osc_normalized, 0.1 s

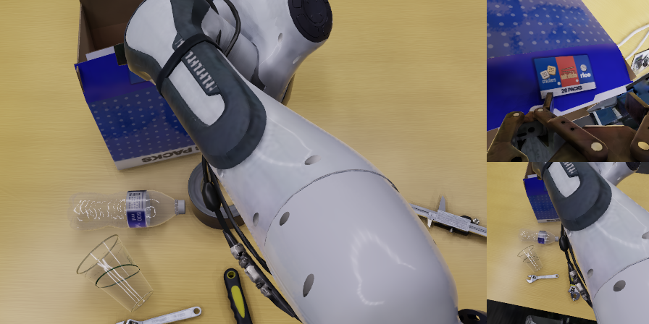R 672 318 313, 37 64 -67, -59 72 36, 88. Camera 90 139 1001, 50 3 -86, 6 -100 0

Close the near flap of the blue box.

[-0.097, -0.037, 0.010, -0.006, 0.010, -0.006, -1.00]
